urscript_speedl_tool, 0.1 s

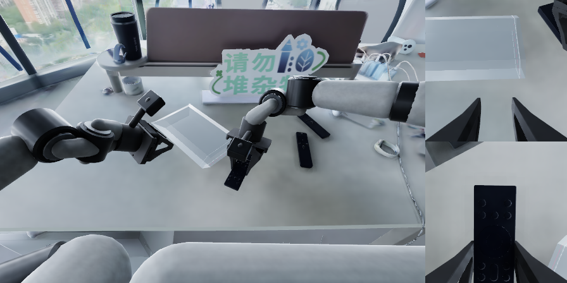R 83 438 338, -17 92 -35, -90 0 44, 38. L -109 376 366, 57 64 51, 67 0 -74, 30. Base. Camera 506, 2 71 70, 100 -2 0

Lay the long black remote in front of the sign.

speedl(in_tool([-0.018, 0.014, -0.008, -0.14, 0.11, 0.43]), a=5) # right
rq_move(255) # right
speedl(in_tool([0.000, 0.000, 0.000, 0.00, 0.00, 0.00]), a=5) # left
rq_move(169) # left
set_base([0.000, 0.000, 0.00])
